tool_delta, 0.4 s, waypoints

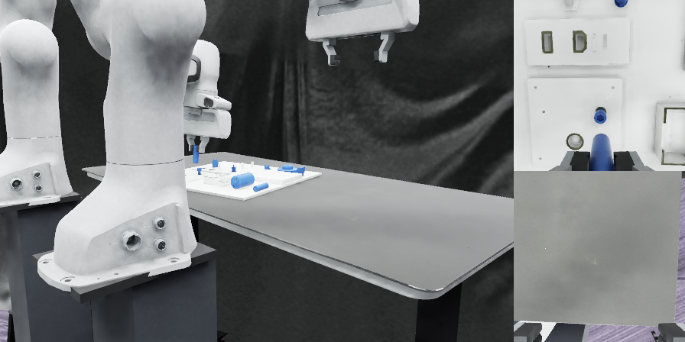R 172 -64 750, 0 100 0, 70 0 -71, 78. L -166 144 1161, -9 99 -8, 81 3 -59, 15. Camera 235, 0 18 98, 100 0 0

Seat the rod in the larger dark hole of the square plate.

R500500500 L480468509496498501485
